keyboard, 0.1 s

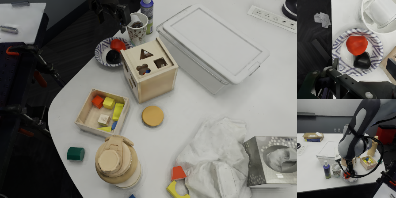R -127 477 533, -1 100 0, 86 0 -52, 88. Camera 612, 0 89 46, 100 0 0

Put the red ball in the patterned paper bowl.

> x1
